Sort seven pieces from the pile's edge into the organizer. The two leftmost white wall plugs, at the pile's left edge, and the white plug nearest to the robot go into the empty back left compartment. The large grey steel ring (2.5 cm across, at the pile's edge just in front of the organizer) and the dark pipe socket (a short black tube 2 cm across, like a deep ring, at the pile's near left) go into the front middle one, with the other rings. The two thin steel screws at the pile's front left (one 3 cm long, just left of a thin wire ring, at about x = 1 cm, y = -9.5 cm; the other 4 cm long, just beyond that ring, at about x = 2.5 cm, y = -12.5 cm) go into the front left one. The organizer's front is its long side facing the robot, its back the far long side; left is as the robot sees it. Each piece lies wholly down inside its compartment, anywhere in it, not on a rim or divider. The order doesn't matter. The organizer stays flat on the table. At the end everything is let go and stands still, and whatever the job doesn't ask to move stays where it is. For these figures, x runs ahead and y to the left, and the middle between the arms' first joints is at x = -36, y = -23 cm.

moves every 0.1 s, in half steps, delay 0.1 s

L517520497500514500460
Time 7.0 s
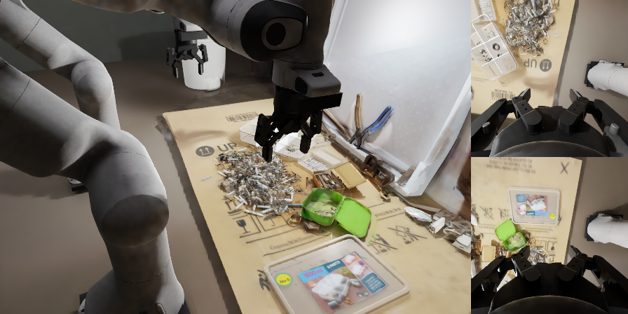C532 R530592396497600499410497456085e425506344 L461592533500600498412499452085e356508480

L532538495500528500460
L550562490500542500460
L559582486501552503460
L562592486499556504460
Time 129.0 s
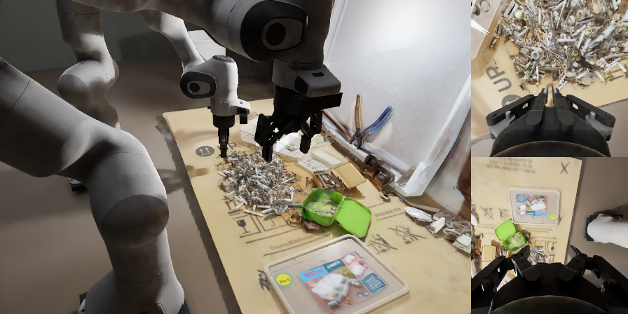C532 R530592396497600499410497456085e425506344 L493651495498600499501499400011e415503495

L492524487502496497500
L493518488502496497500
L495512489503496495500
L497508491502496494500
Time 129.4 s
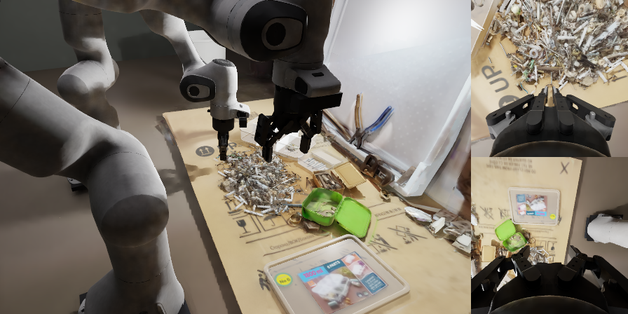C532 R530592396497600499410497456085e425506344 L492653495497600500502500400011e417504495

L497508491502496494500
L496508492
L493508493
L495506497
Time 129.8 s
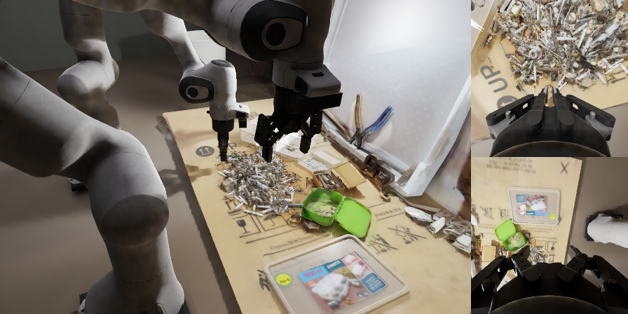C532 R530592396497600499410497456085e425506344 L492653494499600500503500400011e417504495

hold
L499500504
L501498506
L501498506
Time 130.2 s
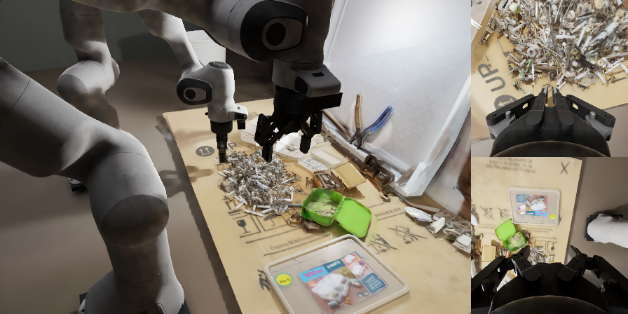C532 R530592396497600499410497456085e425506344 L491654493500600500503500400011e417504495

L501498506
hold
hold
hold
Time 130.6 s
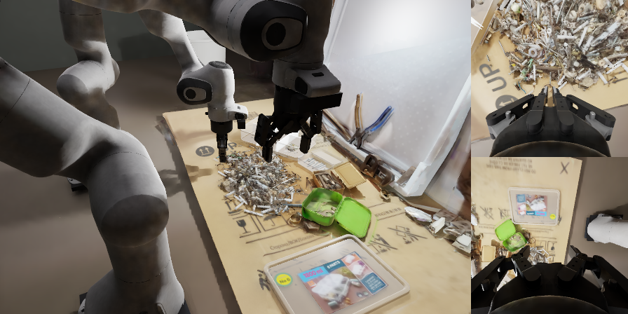C532 R530592396497600499410497456085e425506344 L491654494500600500504500400011e417504495

hold
L504508498500502500500
L506516499
L508524498500504500500
L509530501
L509532501
L510532499501506503500
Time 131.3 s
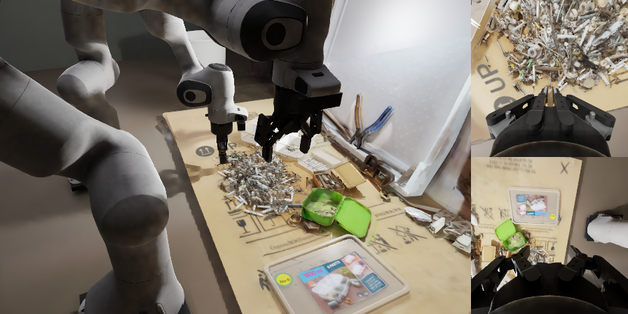C532 R530592396497600499410497456085e425506344 L492656494500600501503501400011e419505494

L510530499
L511526498
L510524499
L510522499
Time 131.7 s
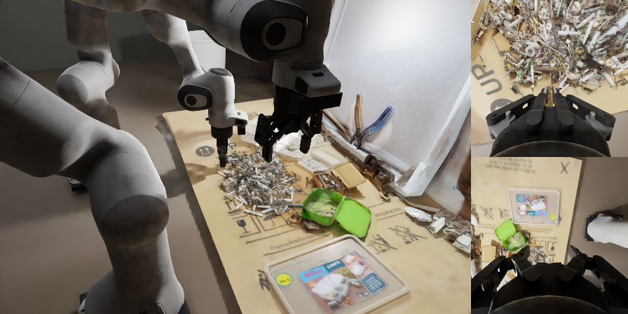C532 R530592396497600499410497456085e425506344 L492660494499600501503501400011e423506494

L510520499
L510518499
L508516498
L508516498
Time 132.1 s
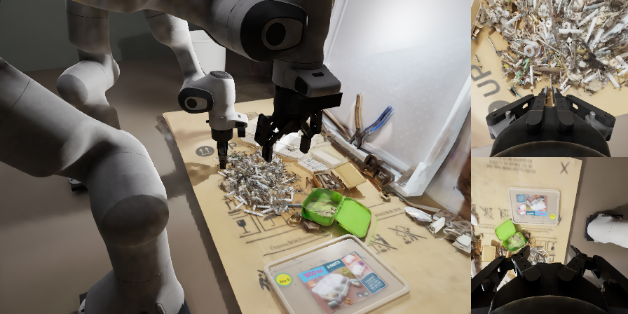C532 R530592396497600499410497456085e425506344 L492662494499600501503501400011e425507494

L508512498
L508510498
L509508497
L509506497
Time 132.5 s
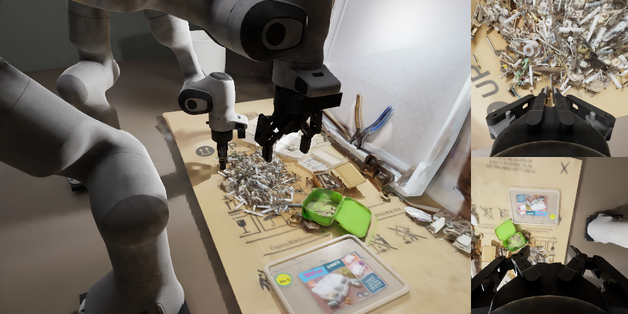C532 R530592396497600499410497456085e425506344 L492663494499600501503501400011e426508494

L509506497
L508506498
L504504498
L502504497
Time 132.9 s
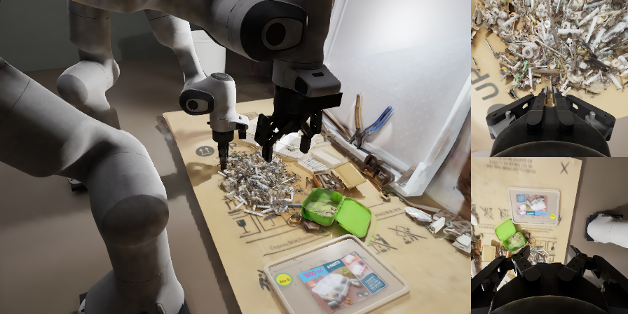C532 R530592396497600499410497456085e425506344 L493663494499600501501501400011e427508494

hold
hold
hold
hold
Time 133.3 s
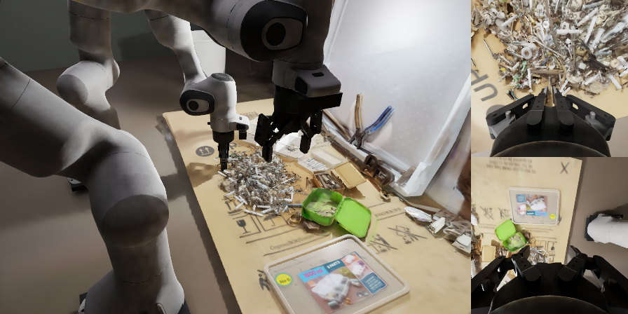C532 R530592396497600499410497456085e425506344 L493663493499600501501501400011e427508493

L500502500500498500489
L500502500500498500489
L499502502500500500491
hold
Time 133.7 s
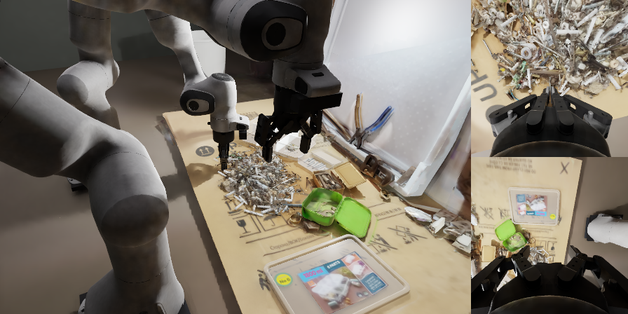C532 R530592396497600499410497456085e425506344 L493663493499600501501501400003e427508494

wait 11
L498500506
L499498509
L499490509
L498484511
L499458512
L498434511
L500394519500510500497
L498358528500518500497
